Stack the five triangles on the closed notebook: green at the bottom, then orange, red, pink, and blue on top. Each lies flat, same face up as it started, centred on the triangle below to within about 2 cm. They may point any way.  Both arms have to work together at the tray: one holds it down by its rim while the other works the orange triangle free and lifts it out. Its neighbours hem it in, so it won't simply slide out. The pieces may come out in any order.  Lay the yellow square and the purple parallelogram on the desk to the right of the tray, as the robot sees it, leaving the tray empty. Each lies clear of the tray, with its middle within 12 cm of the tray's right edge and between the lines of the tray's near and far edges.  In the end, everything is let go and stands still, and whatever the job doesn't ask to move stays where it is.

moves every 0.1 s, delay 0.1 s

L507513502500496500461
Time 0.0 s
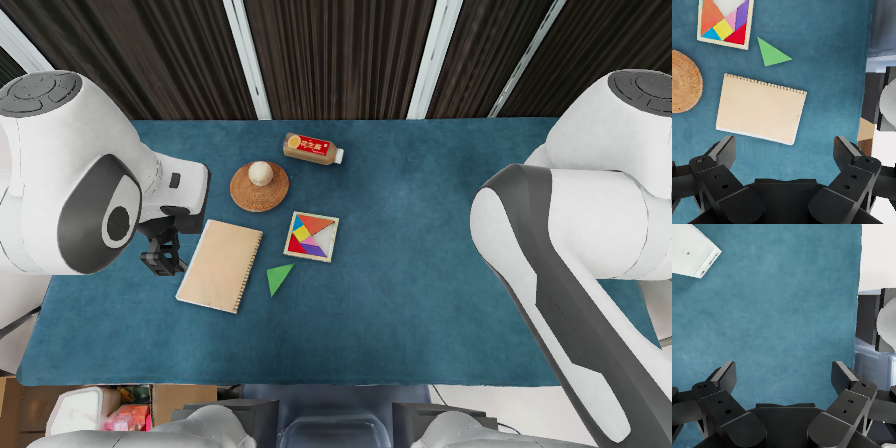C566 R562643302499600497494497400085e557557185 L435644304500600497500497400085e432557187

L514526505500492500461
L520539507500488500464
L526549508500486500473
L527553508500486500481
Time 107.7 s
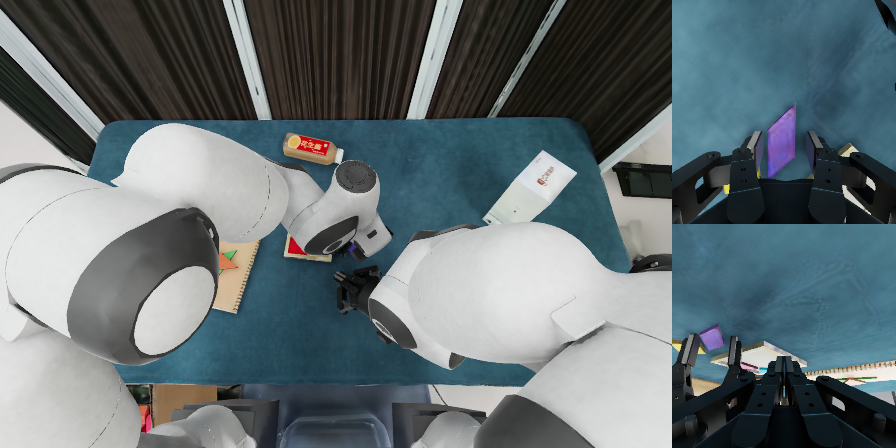C566 R498704307443564552432500426001e542555244 L505715329500600500421500438039e448569273

L502498500
L502498500
L502498500
L502498500
L502498500
L501487499
L500476498
L488466499500504501500
L474460499499508501500
L465462497498510502500
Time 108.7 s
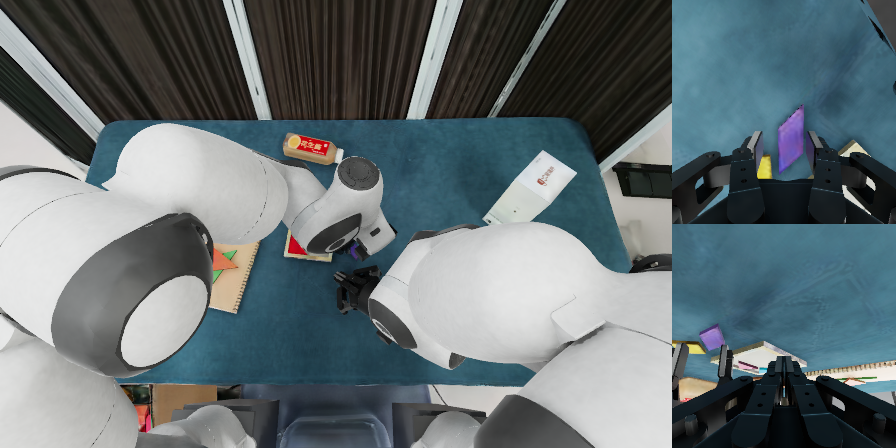C566 R498704307443564552432500426001e542555244 L507709330502600502418502442039e446566270

L453470496498511502461
L447479494498512503461
L449487492498512502464
R497502511500499500499 L448492492497512502473
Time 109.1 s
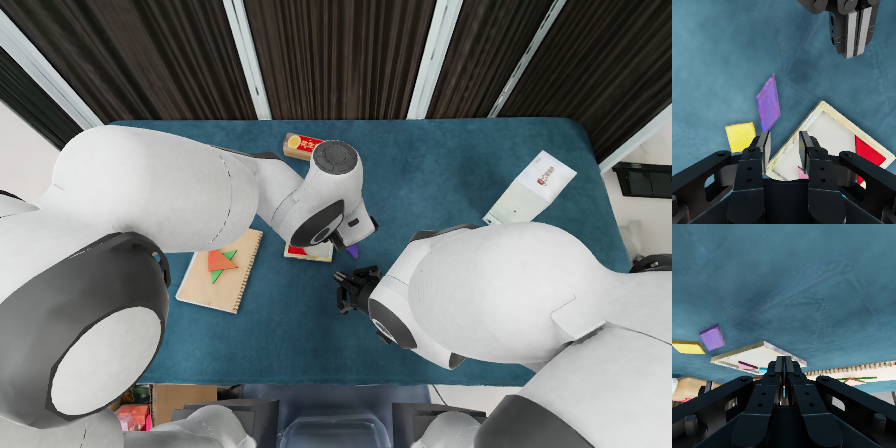C566 R498704307443564552432500426001e542555245 L495702332501600502412502453018e441561263

R494504522 L448495492497512502482
R493505528499498500499 L452497494498512501490
R492508534 L454507494498512501500
R492510535498499500499 L459515495499513500500
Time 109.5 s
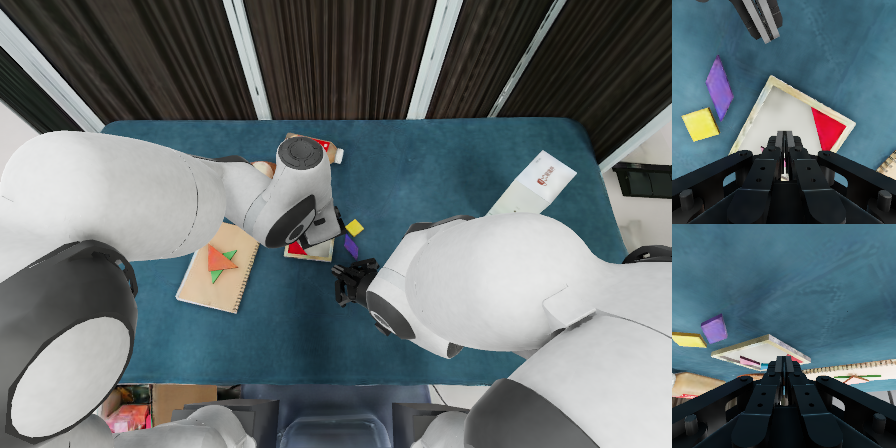C566 R497704312442563552434501425001e541556247 L482701332500600501407500464002e438559260

R493511533 L464521495499512500500
R494511532497499499499 L475521496499508500499
R495511529497499499499 L485520497499504500499
R496509526 L494517498
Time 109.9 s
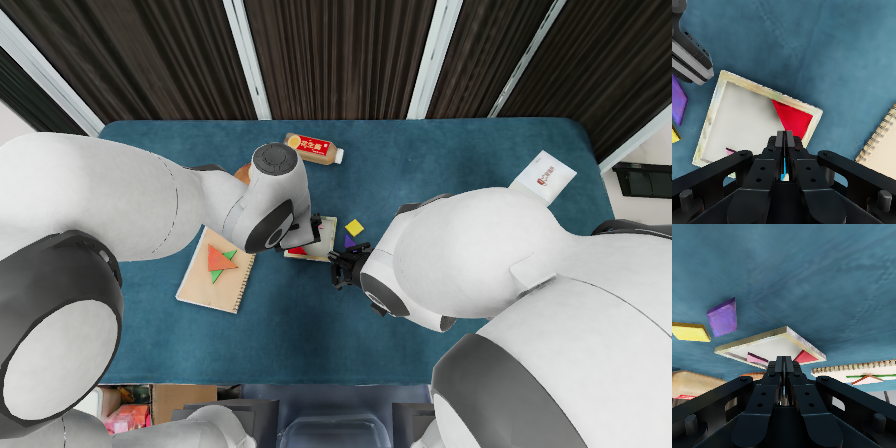C566 R494706322440563550436501423001e538559253 L472706330499600500403499474002e435559261

R496508522 L498515499
R497506518 L499513500
R498505512 L498510500
R500503508 L499511500
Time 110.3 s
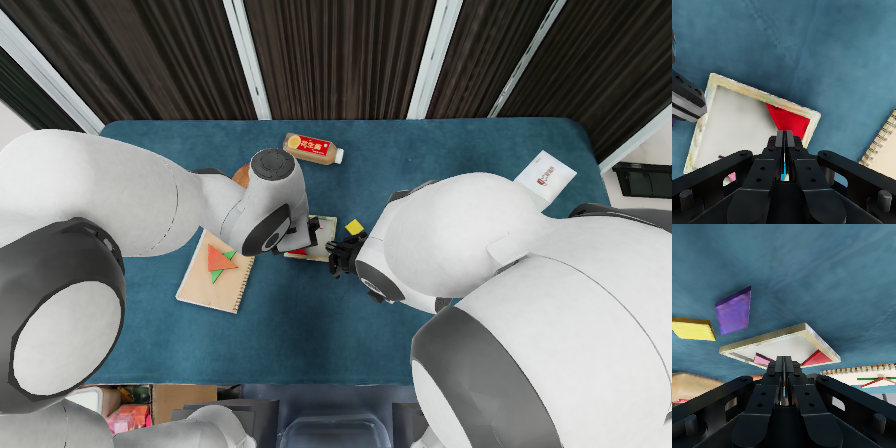C566 R493707327440563549437501422001e536562257 L472708330499600500403500476002e434560263

R501501504 L499512501
R501500503 L499514501
R501499502 L499515501
R501499502 L499515501
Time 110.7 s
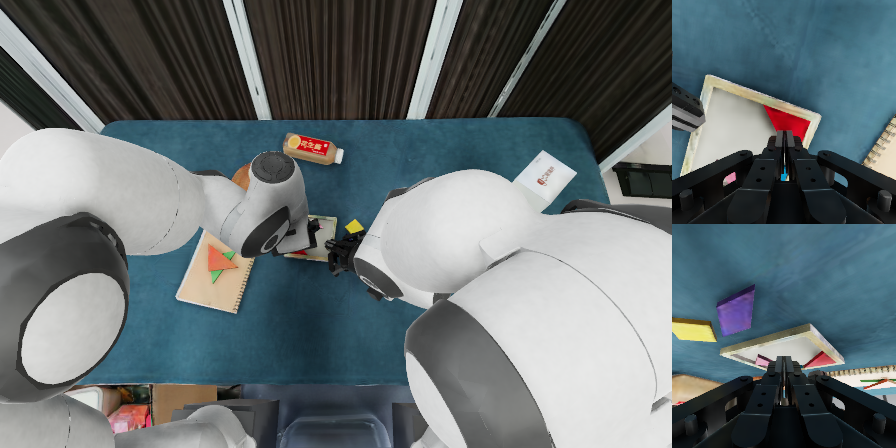C566 R493708328440563549437501423001e535562258 L472710330499600500403500477002e434561264

L499513502
L500510502
L500507503
L500505504
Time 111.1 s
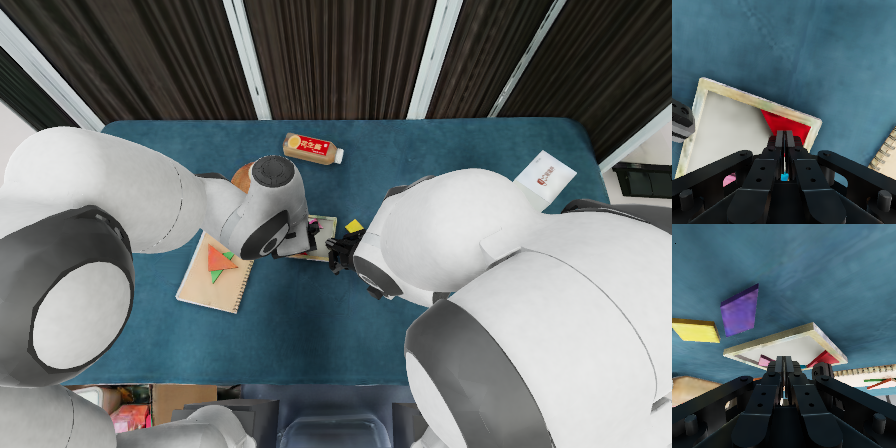C566 R493708329441564549436500423001e535562258 L472712329500600500403500477002e434562266

R499500498 L500505504
R499500498 L499505504
R499500498 L500505503
L500504502
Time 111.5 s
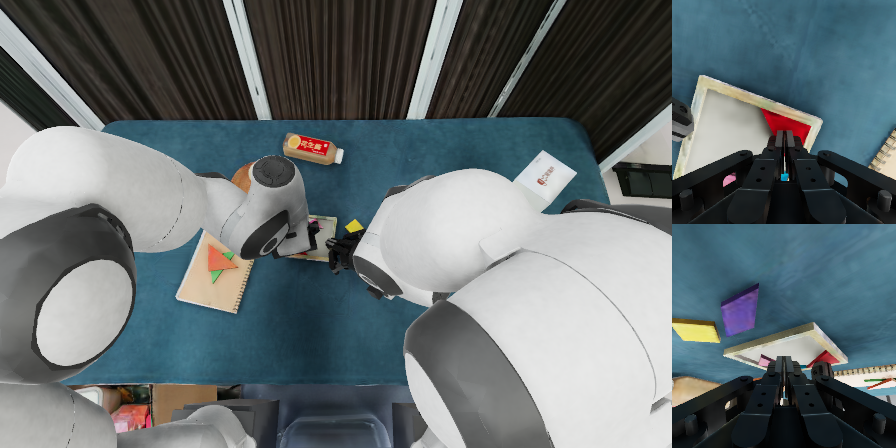C566 R493708329441564549436500423001e535562257 L471713330499600500403499475002e434562266

L501503502
L500502501
L500502500
L500502499
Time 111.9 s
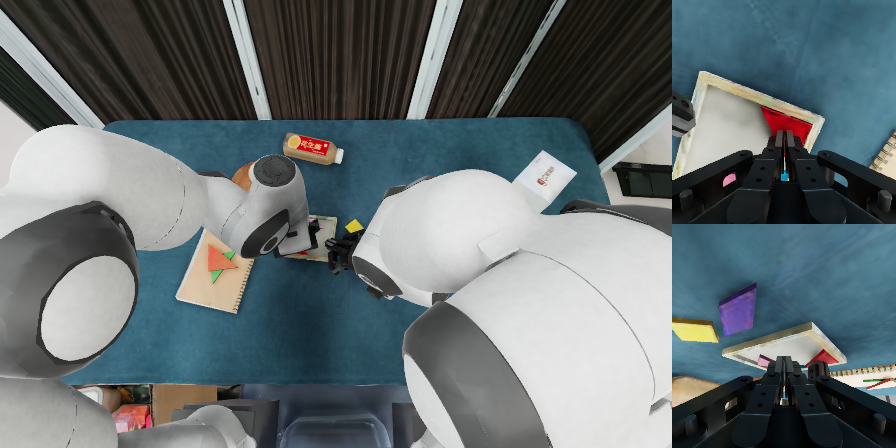C566 R493708329441564549436500423001e535562257 L472713330499600500403499475002e434563267

L500502499
R499503497500499500499 L500503500
R499506495 L500504501
R499508496 L500504501
R499510497 L500504500
R498510498 L500504500
R498509500 L500504500
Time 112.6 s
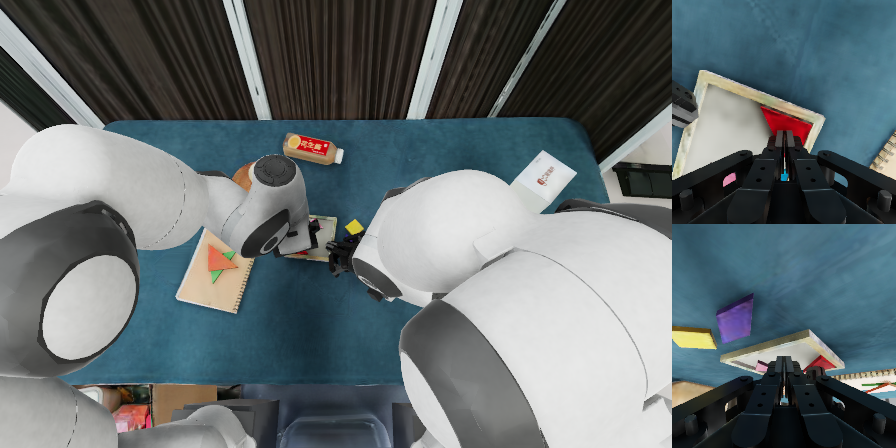C566 R493710327441565548436499423001e534563258 L472713331499600500403499475002e435563267

R498508500 L500504500
R498507501 L500504500
R499512499503499502499 L500504500
R501518496503499501499 L500504499
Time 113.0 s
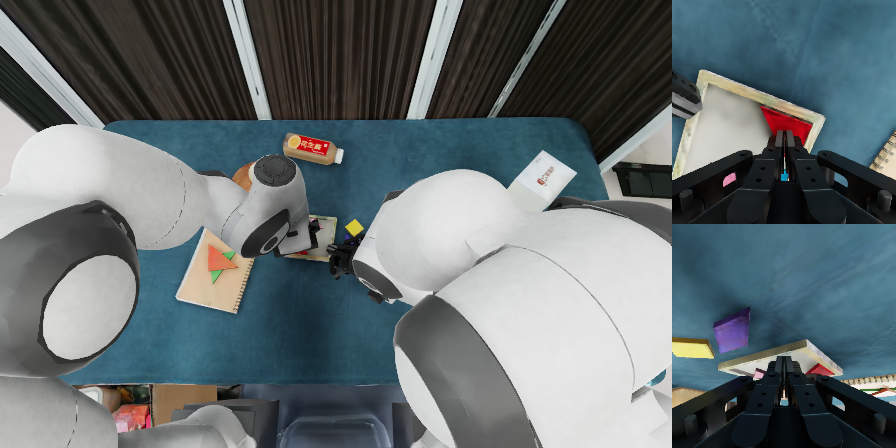C566 R493711327441566548436499423001e534564259 L472713331499600500403499475002e435563267

R503525494 L500504499
R505532491 L500504499
R506539488 L506504499
R508546486 L512504498
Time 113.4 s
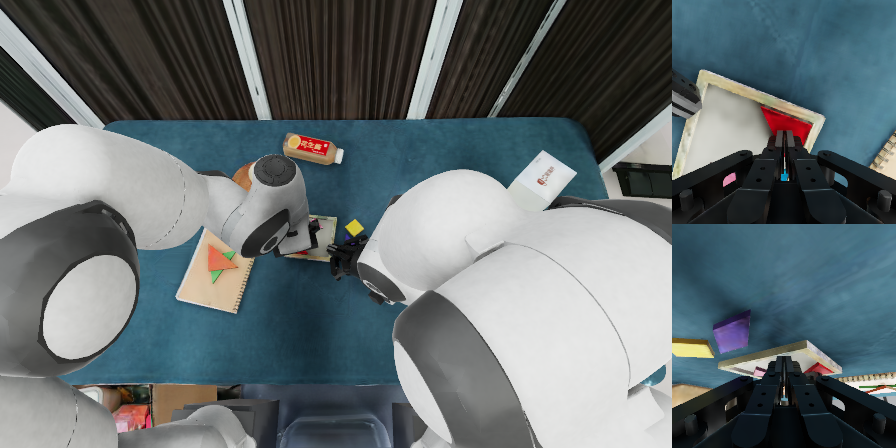C566 R494711326439562549437499423001e534564260 L472713331499600500403499475002e435563267

R508546486499500497499 L518504498
R507546486498500496499 L522504496
R507546486497499495499 L524504495
R507546486496499495499 L524504494
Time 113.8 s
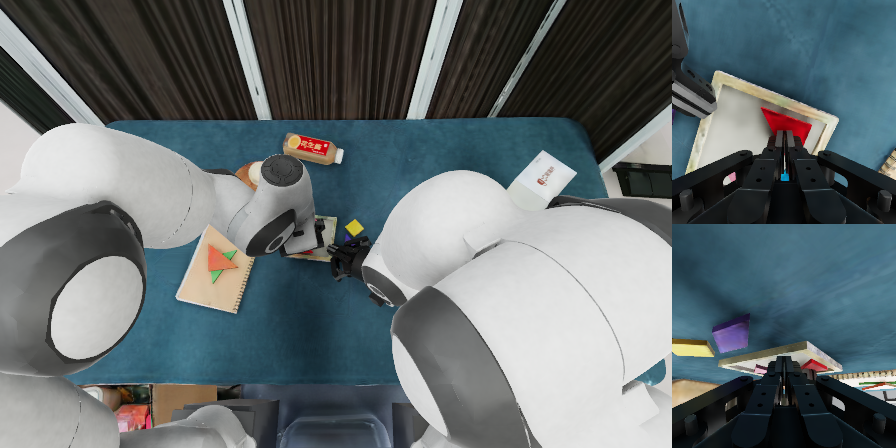C566 R494711326438559551436500423001e534564260 L476713331500600501403500475002e436563268

R507546486496499495499 L517504494
R507546486496499495499 L510505494
R507546486496499495499 L504497494
R507546486496499495499 L501490495
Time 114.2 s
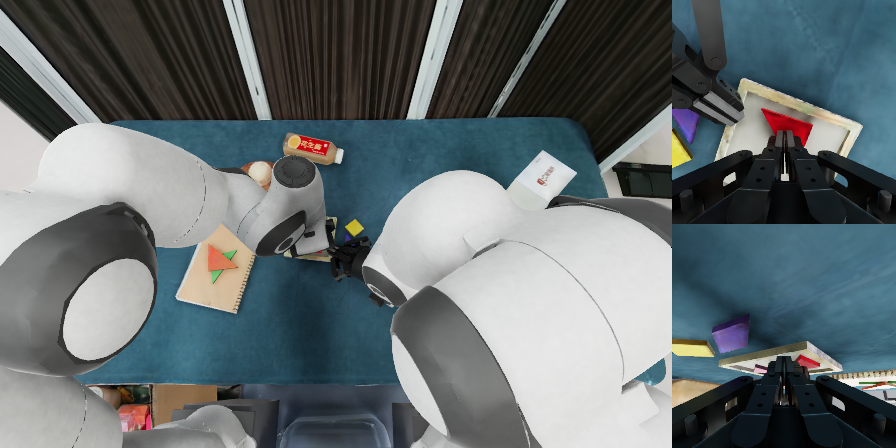C566 R494711326438559551436500423001e534564260 L481713331500600502403500475002e438564269

R507546486496499495499 L500485495
R507546486496499494499 L500481495
R507546486496499494499 L499480495
R507546486496499494499 L494483496498500501540
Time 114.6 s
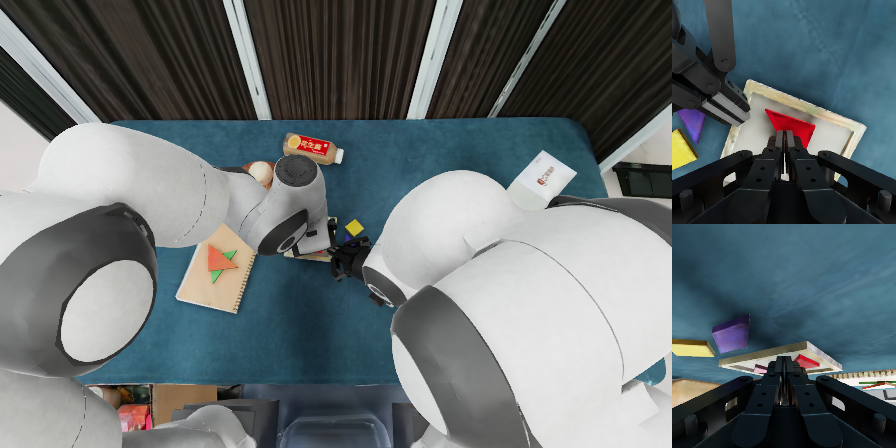C566 R494711326438559551436500423001e534564260 L482712331501600501403501474002e438564268

R507546486496499494499 L489487496498500501540
R507546486496499494499 L486490496498500501540
R507546486496499494499 L485492496498500501533
R507546486496499494499 L486493495498500501525
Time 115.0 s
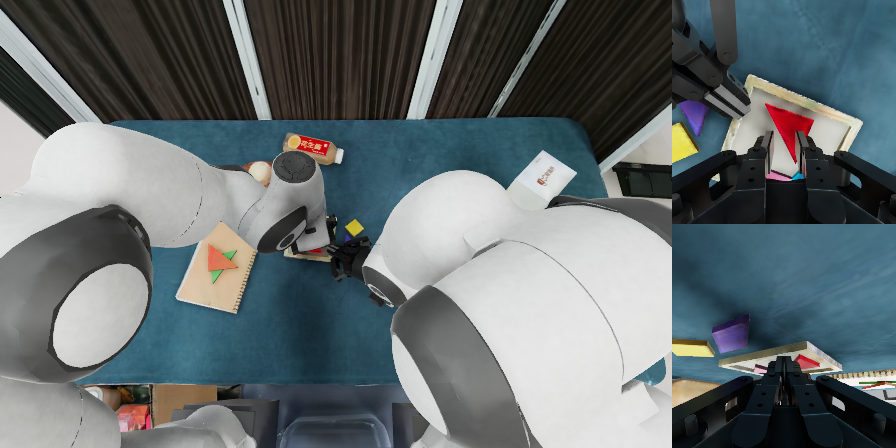C566 R494711326438559551436500423001e534564260 L480711332501600501404501473029e437563268

R507546486496499494499 L489493494498500501517
R507546486496499494499 L491493493498500501509
R507546486496499494499 L493493492
R507546486496499494499 L493493492
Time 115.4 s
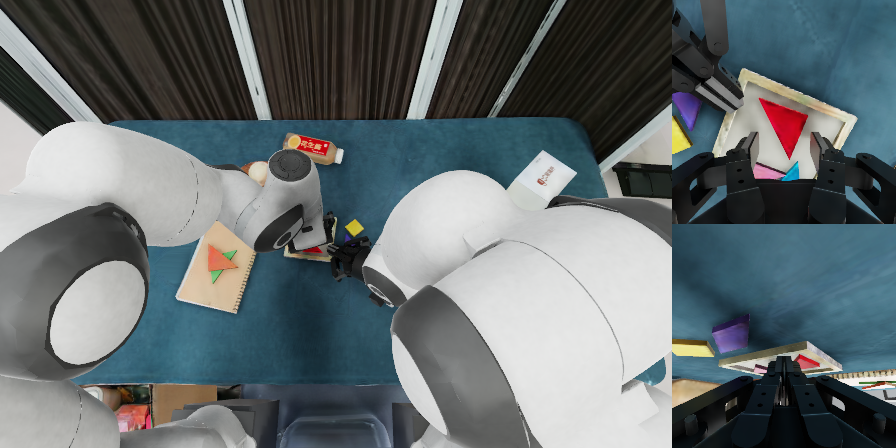C566 R494711326438559551436500423001e534564260 L479711333501600501404501472046e436563268

R507546486496499494499 L493493492
R507546486496499494499 L493493492
R507546486496499494499 L494493493
R507546486496499494499 L495493494
R507546486496499494499 L497494496
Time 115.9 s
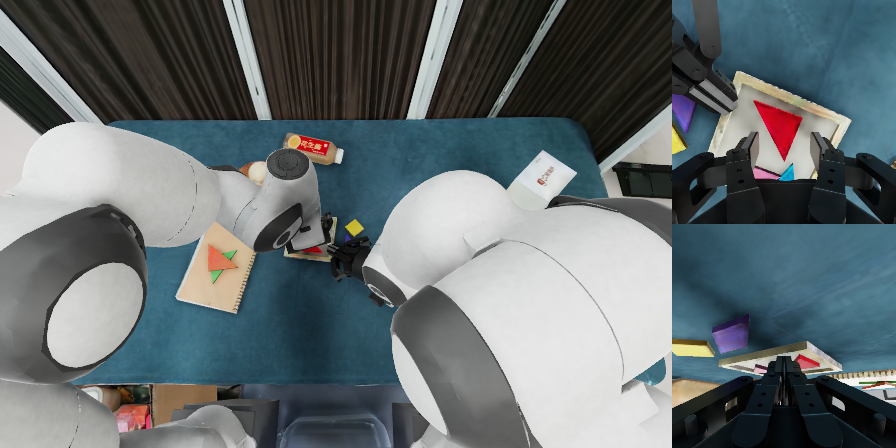C566 R494711326438559551436500423001e534564260 L478710332500600500404500472046e436563267

R507546486496499494499 L499495497
R507546486496499494499 L501498499
R507546486496499494499
R507546486496499494499
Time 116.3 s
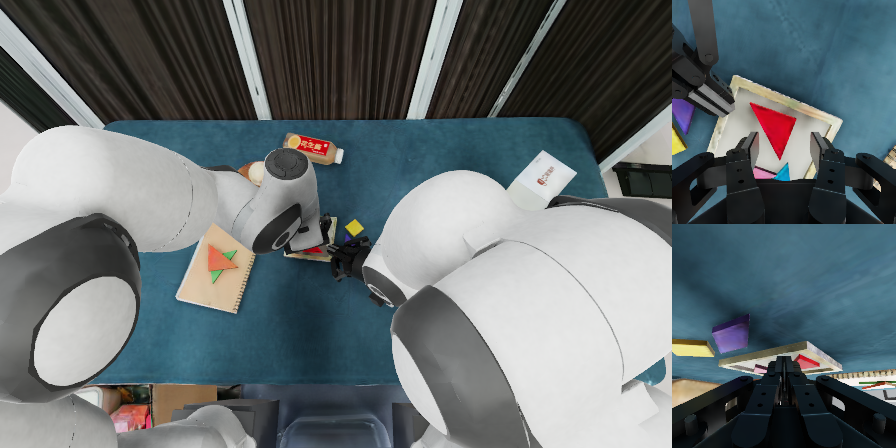C566 R494711326438559551436500423001e534564260 L477709331499600500404499473046e436561265

R507546486496499494499 L501502501
R507546486496499494499 L501502501
R507546486496499494499 L501502501
R507546486496499494499 L501502501
R507546486496499494499 L501502501
R507546486496499494499 L501502501
R507546486496499494499 L501502501
R507546486496499494499 L501502501
R507546486496499494499 L501502501
R507546486496499494499 L501502501
R507546486496499494499 L501501502
R507546486496499494499 L500500502
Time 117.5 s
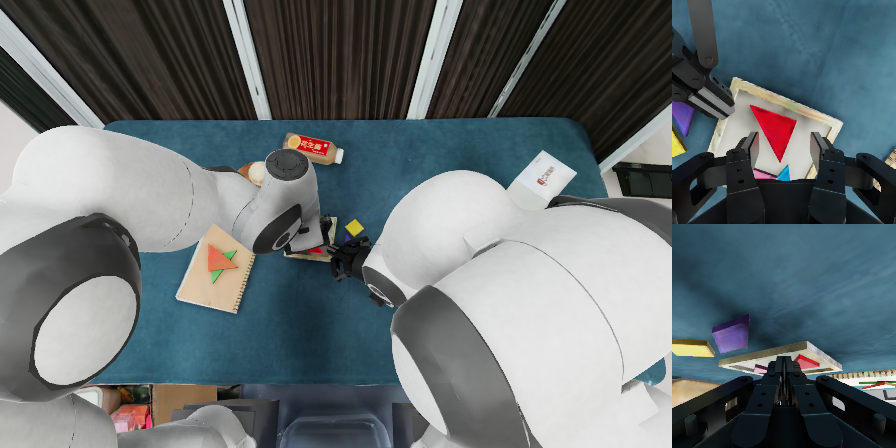C566 R494711326438559551436500423001e534564260 L477709330499600499404499473046e436562265

R507546486496499494499 L500500503
R507546486496499494499 L500500503
R507546486496499494499 L501500502
R507546486496499494499
R507546486496499494499
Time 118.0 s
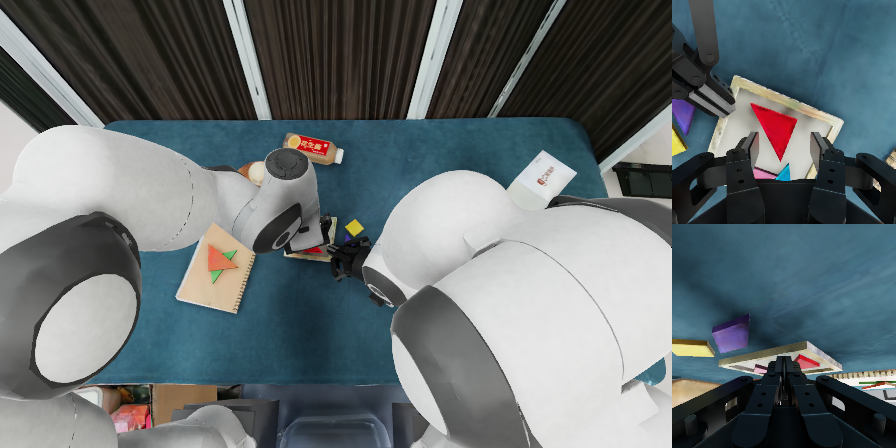C566 R494711326438559551436500423001e534564260 L477709331500600500404500472046e436562265

R507546486496499494499
R507546486496499494499
R507546486496499494499 L502503502501498500500
R507546486496499494499 L503506503501496500500
R507546486496499494499 L504508505501495500500
R507546486496499494499 L504510504501496500500
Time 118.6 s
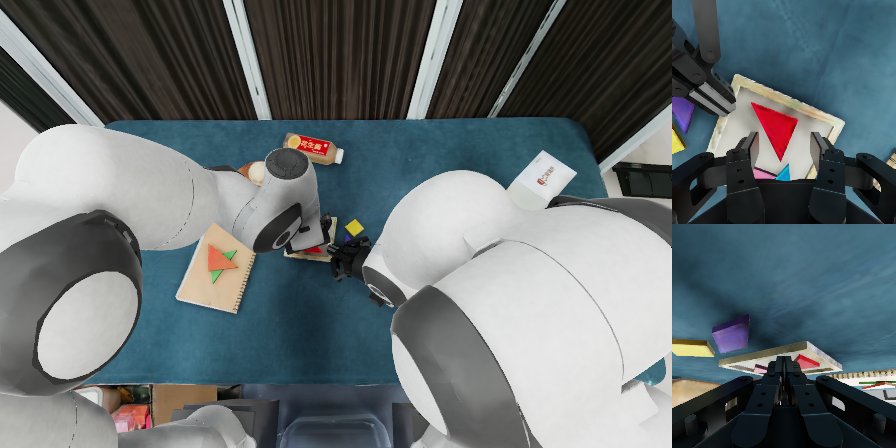C566 R494711326438559551436500423001e534564260 L478710331500600499405499469046e436562266

R507546486496499494499 L504510504
R507546486496499494499 L503510503
R507546486496499494499 L502509503
R507546486496499494499 L502507503
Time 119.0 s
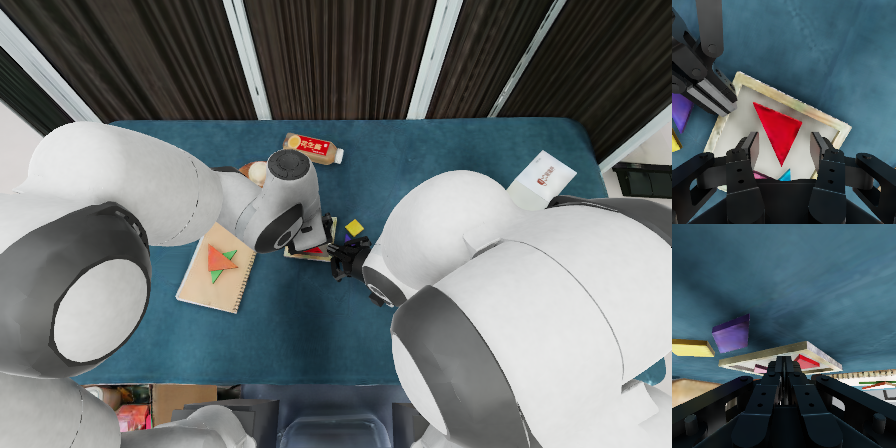C566 R494711326438559551436500423001e534564260 L478713331500600498406499467046e437564268

R507546486496499494499 L502505503
R507546486496499494499 L502503503
R507546486496499494499 L502502503
R507546486496499494499 L502501503
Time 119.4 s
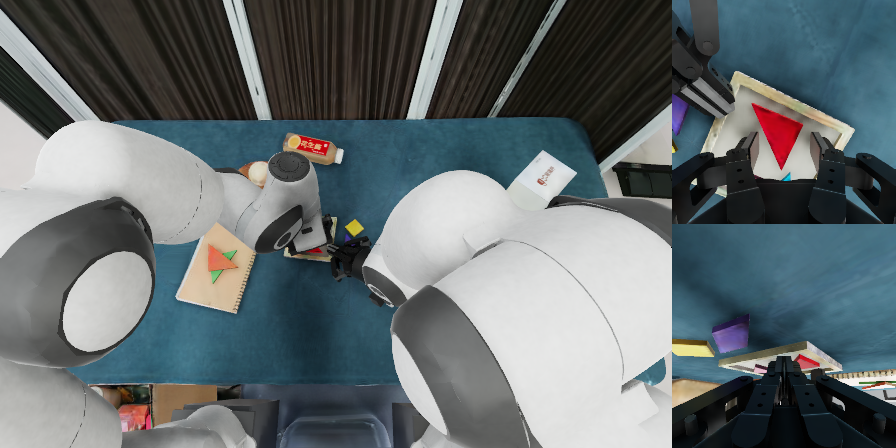C566 R494711326438559551436500423001e534564260 L478714331500600498406499467046e437565270

R507546486496499494499 L502501502
R507546486496499494499 L502501501
R507546486496499494499
R507546486496499494499
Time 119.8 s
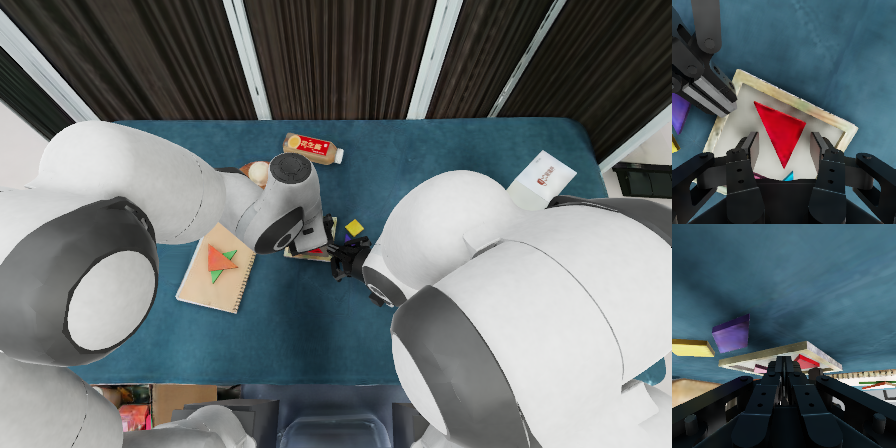C566 R494711326438559551436500423001e534564260 L479714332500600500405500468046e437565270

R507546486496499494499
R507546486496499494499
R507546486496499494499
R507546486496499494499
R507546486496499494499
R507546486496499494499
R507546486496499494499
R507546486496499494499 L500499499500500500460
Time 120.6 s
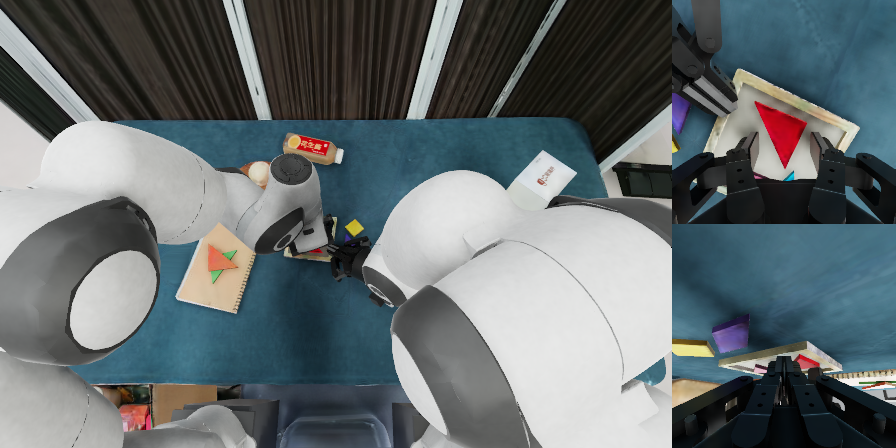C566 R494711326438559551436500423001e534564260 L479714332500600500405500468046e437565270

R507546486496499494499 L500499500500500500460
R507546486496499494499 L500500499500500500460
R507546486496499494499 L500500499500500500466
R507546486496499494499 L500500499500500500471
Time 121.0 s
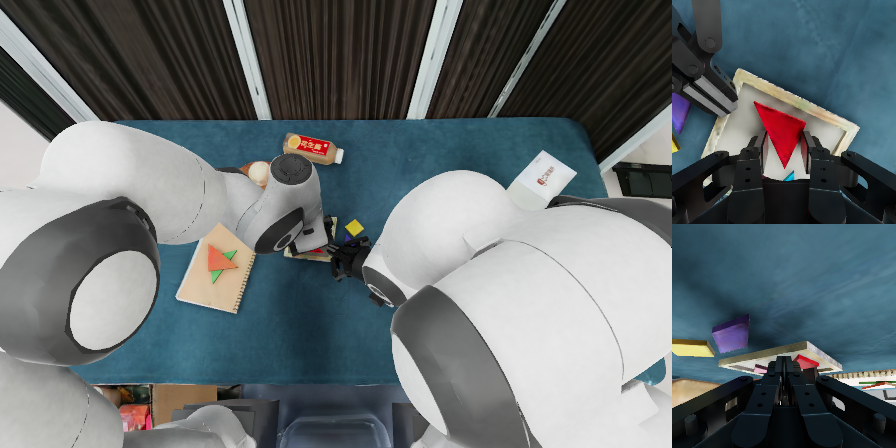C566 R494711326438559551436500423001e534564260 L479714332500600500405500468029e437565270

R507546486496499494499 L500500499500500500471
R507546486496499494499 L500500499500500500471
R507546486496499494499
R507546486496499494499
R507546486496499494499
R507546486496499494499
R507546486496499494499 L499489499
R507546486496499494499 L499478498
R507546486496499494499 L486464495500497500490
R507546486496499494499 L470451491499493500490
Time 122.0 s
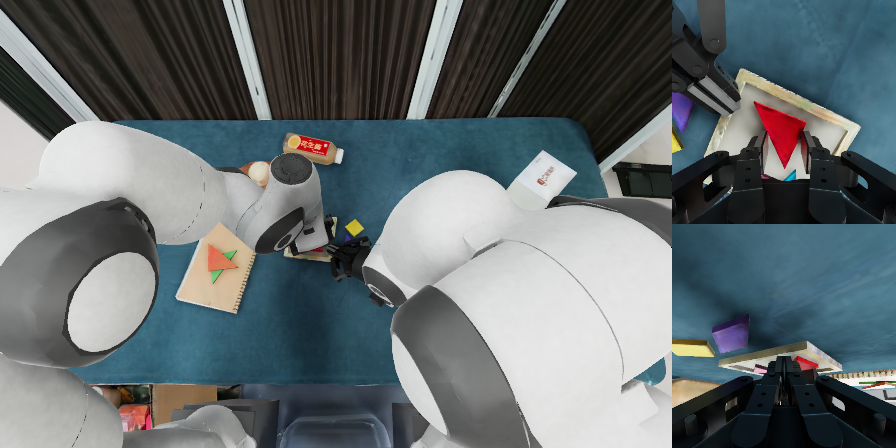C566 R494711326438559551436500423001e534564260 L480712332501600501406501466029e437563267

R507546486496499494499 L454455487499492502490
R507546486496499494499 L443464484499492503490
R507546486496499494499 L446476482498493503490
R507546486496499494499 L448485479497493501490
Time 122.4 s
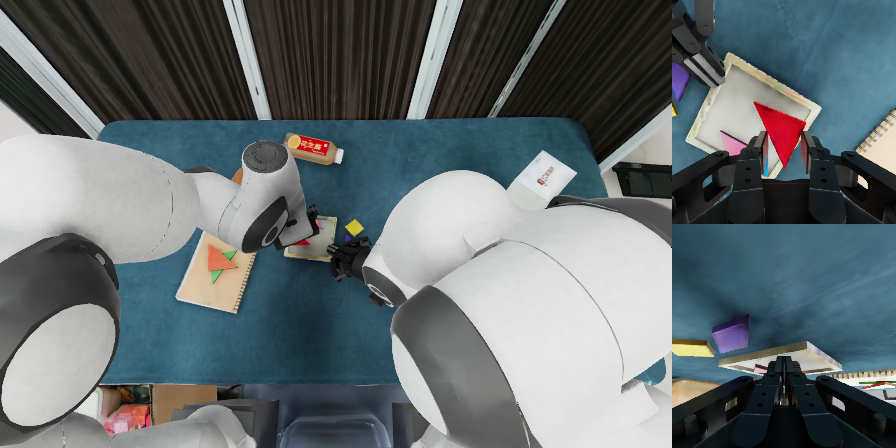C566 R494711326438559551436500423001e534564260 L467702332500600502409501458029e435557257

R507546486496499494499 L451491479497493501490
R507546486496499494499 L453493481498494500490
R507546486496499494499 L452494483498494500490
R507546486496499494499 L451494485499493500490
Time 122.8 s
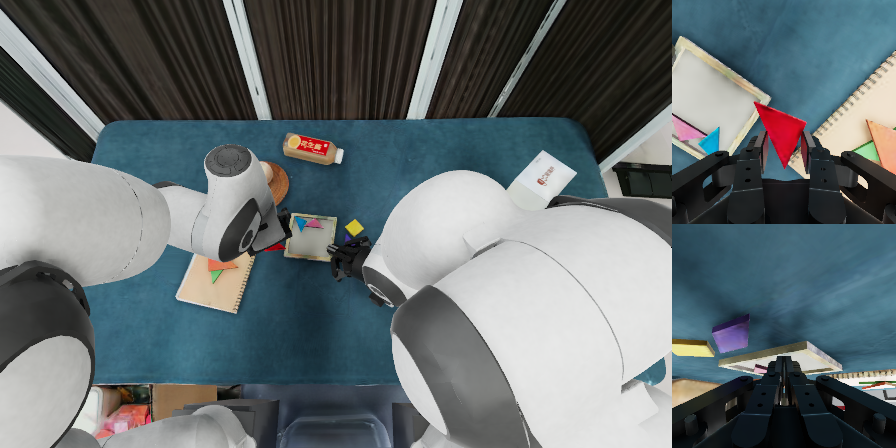C566 R494711326438559551436500423001e534564260 L453701327500600500413500451029e433555251

R507546486496499494499 L453494486500493500490
R507546486496499494499 L452494487500493500490
R507546486496499494499 L452494487501493500490
R507546486496499494499 L454494487501494499490
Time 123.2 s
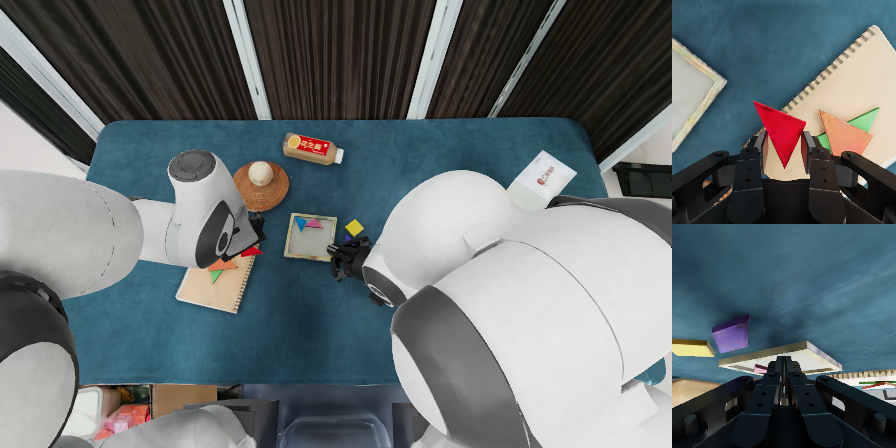C566 R494711326438559551436500423001e534564260 L439701324499600499417499444029e432553248

R507546486496499494499 L458497488501494499490
R507546486496499494499 L465500489501495499490
R507546486496499494499 L472501491500496499490
R507546486496499494499 L478502493500497499490
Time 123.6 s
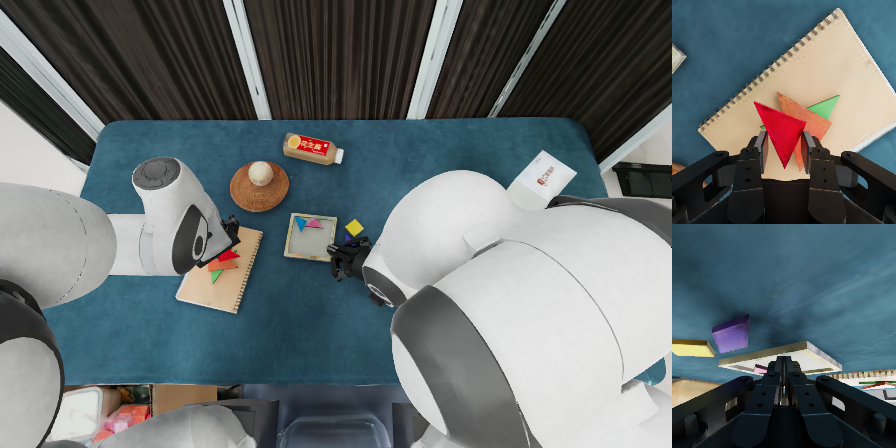C566 R494711326438559551436500423001e534564260 L428702321499600499422499438029e430553246

R507546486496499494499 L482501495500497499490
R507546486496499494499 L485501497
R507546486496499494499 L490504498
R507546486496499494499 L494506498
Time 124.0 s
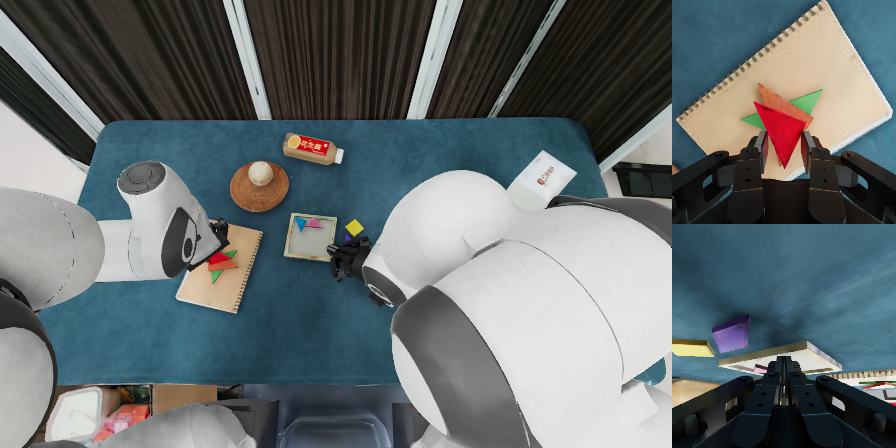C566 R494711326438559551436500423001e534564260 L423702320499600499424499435029e429553246

R507546486496499494499 L497509499
R507546486496499494499 L498511499
R507546486496499494499 L497512500
R507546486496499494499 L497509500
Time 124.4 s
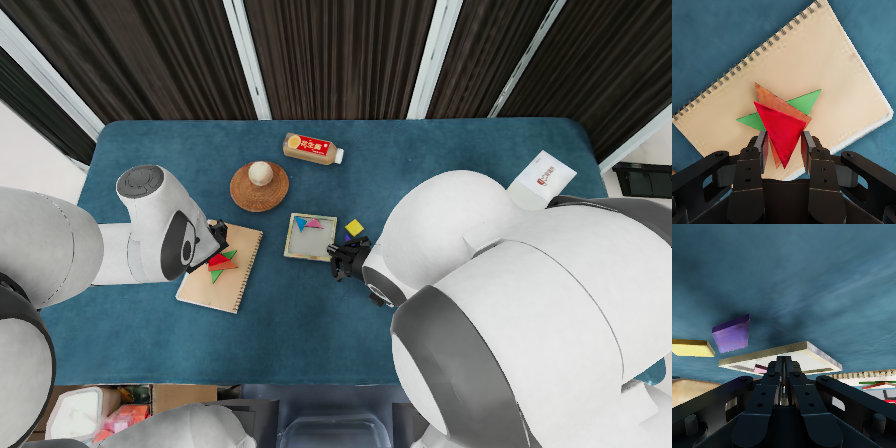C566 R494711326438559551436500423001e534564260 L423704320499600500423499436029e428553247

R507546486496499494499 L497506500
R507546486496499494499 L498503501
R507546486496499494499 L498502502
R507546486496499494499 L497501502
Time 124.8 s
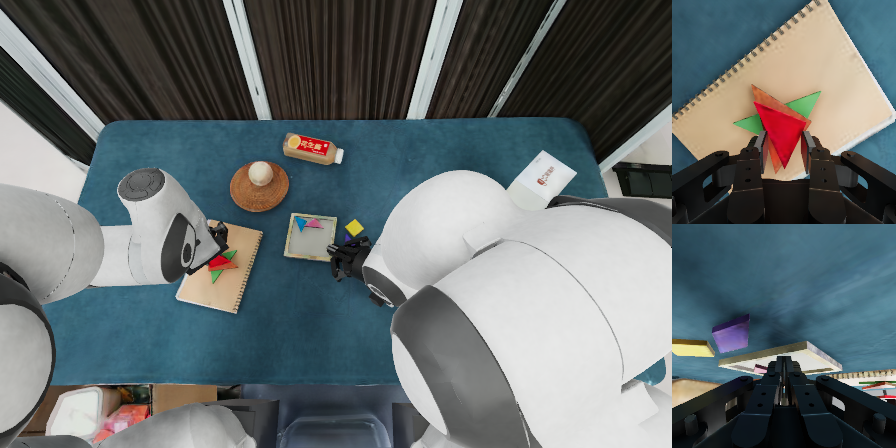C566 R494711326438559551436500423001e534564260 L423705319500600500423499436029e428554248

R507546486496499494499 L497501502
R507546486496499494499 L498501501
R507546486496499494499 L498501501
R507546486496499494499 L499501502
R507546486496499494499 L499501502
R507546486496499494499 L500500502
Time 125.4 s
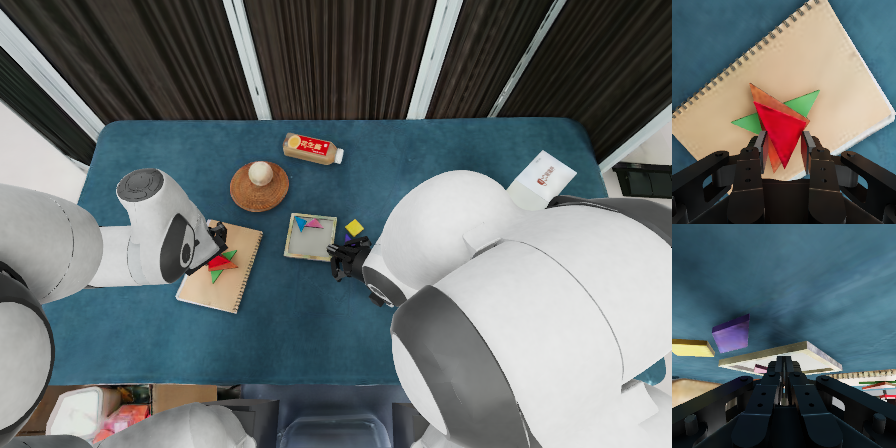C566 R494711326438559551436500423001e534564260 L422706319500600499423499436029e427554249

R507546486496499494499
R507546486496499494499
R507546486496499494499
R507546486496499494499
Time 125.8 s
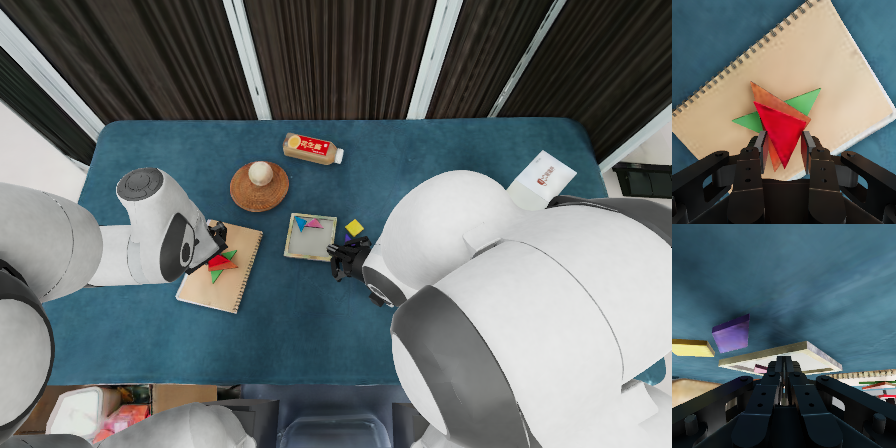C566 R494711326438559551436500423001e534564260 L422706320500600500423500436029e427554249

R507546486496499494499
R507546486496499494499
R507546486496499494499 L499502498
R507546486496499494499 L497503496
R507546486496499494499 L497505496
R507546486496499494499 L497507497
R507546486496499494499 L498508498
R507546486496499494499 L499507498
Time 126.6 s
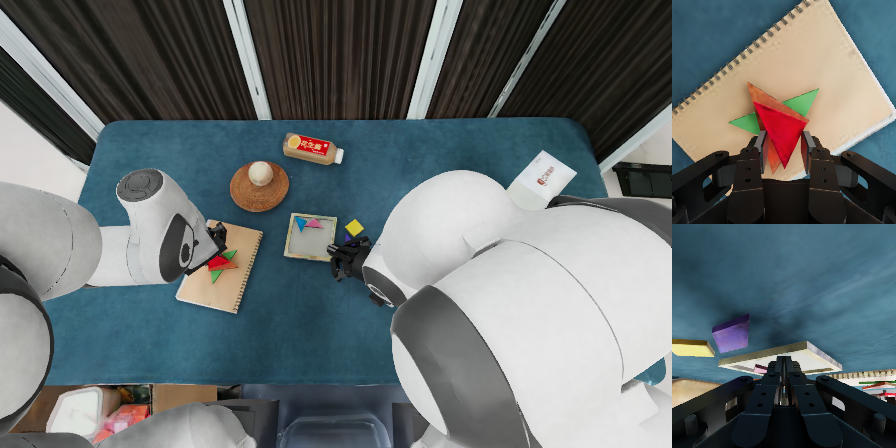C566 R494711326438559551436500423001e534564260 L422707319500600499423499437029e426555250

R507546486496499494499 L499506499
R507546486496499494499 L500504500
R507546486496499494499 L500502500
R507546486496499494499
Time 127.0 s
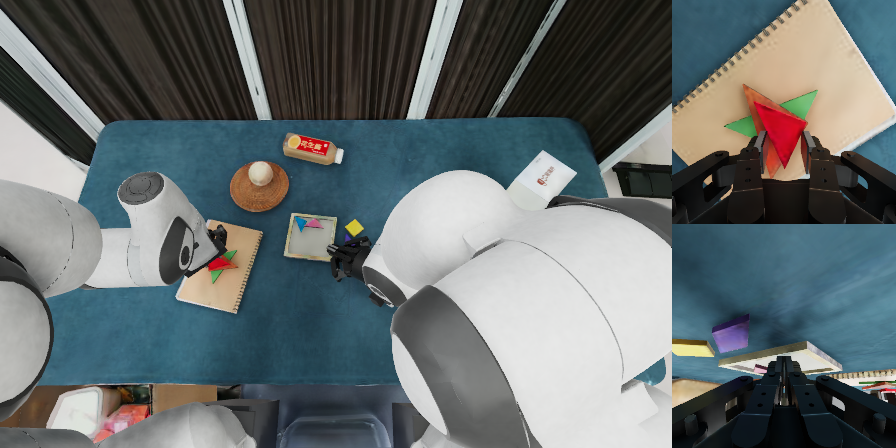C566 R494711326438559551436500423001e534564260 L422709319500600499422499437029e425555251

R507546486496499494499
R507546486496499494499
R507546486496499494499
R507546486496499494499
R507546486496499494499
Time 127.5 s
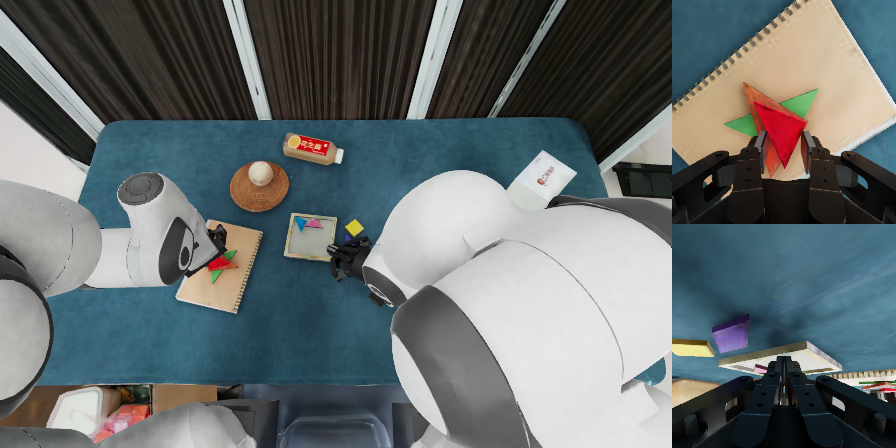C566 R494711326438559551436500423001e534564260 L421708319500600499423499436029e425555252

R507546486496499494499
R507546486496499494499
R507546486496499494499 L501500499500500500522
R507546486496499494499 L501500499500500500522
